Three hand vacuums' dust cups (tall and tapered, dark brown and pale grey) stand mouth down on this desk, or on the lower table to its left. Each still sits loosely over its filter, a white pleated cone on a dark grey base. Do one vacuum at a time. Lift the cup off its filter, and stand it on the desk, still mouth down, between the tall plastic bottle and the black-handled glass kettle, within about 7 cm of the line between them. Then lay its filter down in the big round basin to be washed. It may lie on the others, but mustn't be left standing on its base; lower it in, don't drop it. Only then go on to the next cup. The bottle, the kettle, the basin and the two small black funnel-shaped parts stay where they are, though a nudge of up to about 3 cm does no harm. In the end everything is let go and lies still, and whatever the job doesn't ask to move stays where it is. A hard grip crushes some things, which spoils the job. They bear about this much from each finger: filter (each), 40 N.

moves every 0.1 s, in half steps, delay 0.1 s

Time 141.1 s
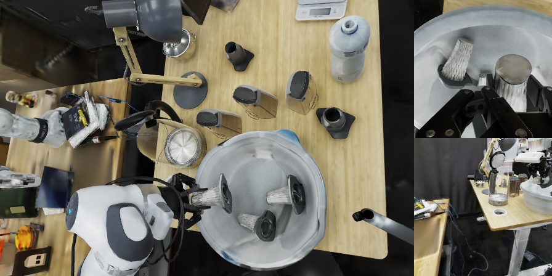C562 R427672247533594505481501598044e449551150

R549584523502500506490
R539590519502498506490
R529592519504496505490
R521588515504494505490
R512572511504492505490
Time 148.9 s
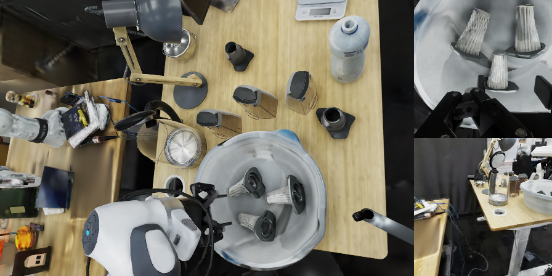C562 R441665240531595507481499598064e463552135

done
